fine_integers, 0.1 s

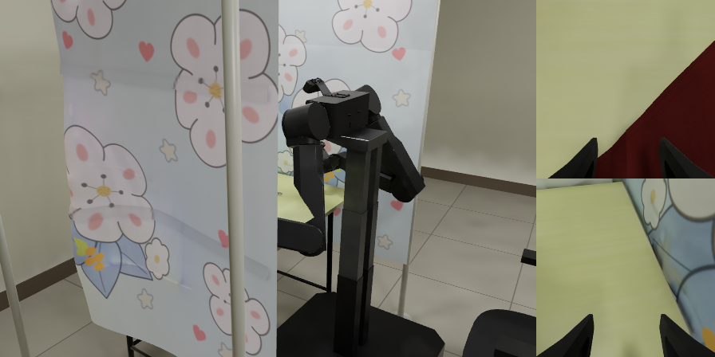R 267 -321 95, 85 -18 -49, -21 -98 0, 49. L 312 445 57, 75 1 -66, 1 -100 0, 45. Camera -757 1456 795, 55 -76 -34, -81 -59 0
26676,-32143,9535,26126,-2683,15183,4919,31210,44492,5716,-28581,-95,-12943,4533

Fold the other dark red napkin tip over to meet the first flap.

26677,-32137,9532,26124,-2709,15184,5010,29329,47021,5722,-28562,-320,-12709,4637
